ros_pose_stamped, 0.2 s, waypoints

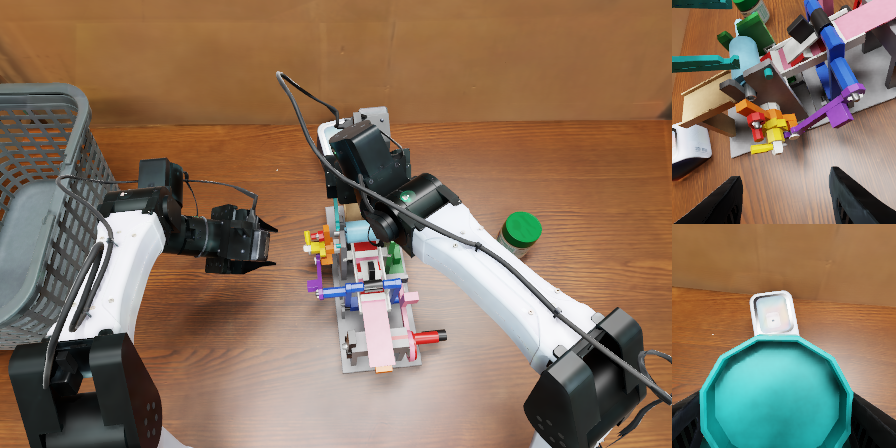R 468 -8 252, 78 6 -62, 8 -100 0, 79. L 350 147 194, 15 -79 -60, -93 9 -36, 48. Camera 20 36 866, 48 0 -88, -2 -100 -1
right_pose: {position: {x: 0.4677, y: -0.0080, z: 0.2516}, orientation: {x: -0.899, y: -0.037, z: -0.435, w: 0.018}}
right_gripper: {position: 0.0787}
left_pose: {position: {x: 0.3496, y: 0.1465, z: 0.1941}, orientation: {x: 0.539, y: -0.712, z: 0.403, w: 0.198}}
left_gripper: {position: 0.0485}

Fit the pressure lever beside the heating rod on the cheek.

right_pose: {position: {x: 0.4659, y: 0.0001, z: 0.2496}, orientation: {x: -0.898, y: -0.048, z: -0.437, w: -0.002}}
right_gripper: {position: 0.0686}
left_pose: {position: {x: 0.3497, y: 0.1462, z: 0.1942}, orientation: {x: 0.540, y: -0.713, z: 0.402, w: 0.198}}
left_gripper: {position: 0.0482}
